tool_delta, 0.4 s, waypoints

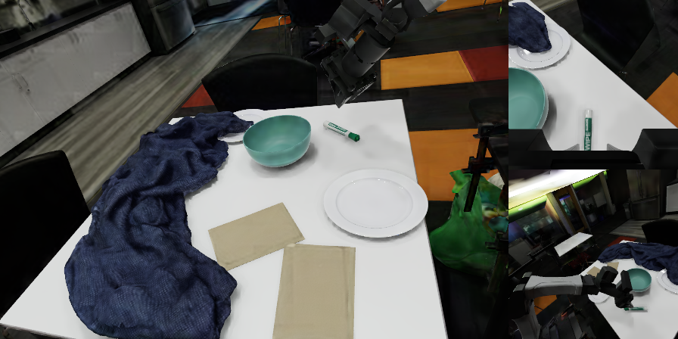R 140 374 719, -37 70 61, 84 -3 54, 37. Camera 470, -13 59 80, 97 22 0

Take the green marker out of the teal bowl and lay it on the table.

R518498486501504502501
